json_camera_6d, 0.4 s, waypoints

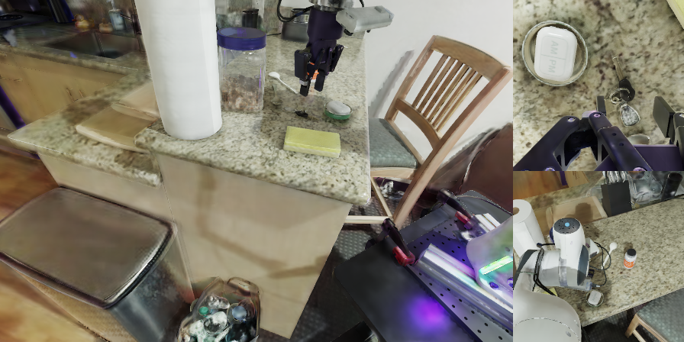R 133 -199 596, -7 74 67, -77 39 -51, 48. Camera 313, 5 -75 -66
{"arm": {"position": [0.133, -0.199, 0.596], "rotation": [0.638, 0.546, -0.543, -0.767, 0.389, -0.510], "gripper": 0.048}}

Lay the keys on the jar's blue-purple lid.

{"arm": {"position": [0.118, -0.157, 0.641], "rotation": [0.643, 0.528, -0.555, -0.765, 0.403, -0.503], "gripper": 0.048}}
